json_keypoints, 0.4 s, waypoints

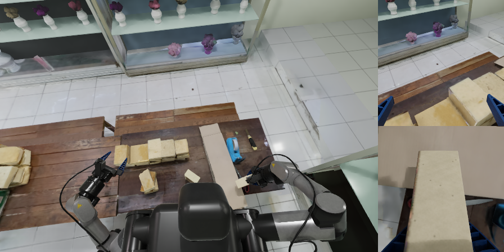R 232 -379 181, -5 29 -96, 93 35 6, 50. L 339 414 368, 89 -36 -27, -38 -93 -1, 101. Camera 74 8 1259, 45 0 -89, -2 -100 -1
{"right": {"points": [237.7, -413.7, 296.1, 199.8, -391.5, 179.1, 264.8, -367.0, 183.4]}, "left": {"points": [232.1, 457.0, 400.3, 316.4, 357.8, 367.0, 362.0, 469.9, 368.6]}}

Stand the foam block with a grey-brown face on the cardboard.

{"right": {"points": [223.3, -404.9, 243.5, 193.3, -332.7, 151.4, 220.2, -325.7, 152.3]}}
